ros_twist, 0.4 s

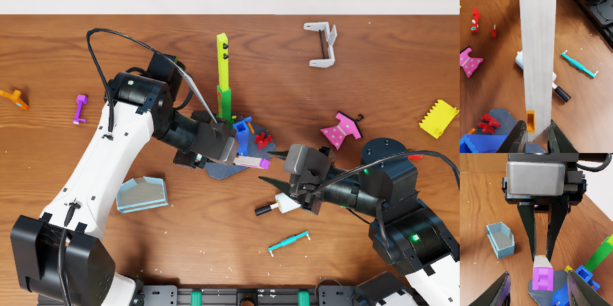R 219 -30 299, 37 87 -33, 93 -33 17, 37. L 258 38 235, -18 -75 -63, -92 35 -15, 14. Camera 29 36 909, 33 0 -94, 0 -100 0

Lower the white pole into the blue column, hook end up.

right_twist: {linear: {x: 0.011, y: 0.022, z: -0.014}, angular: {x: 0.00, y: 0.00, z: 0.00}}
right_gripper: {position: 0.037}
left_twist: {linear: {x: 0.000, y: 0.000, z: 0.000}, angular: {x: 0.00, y: 0.00, z: 0.00}}
left_gripper: {position: 0.000}
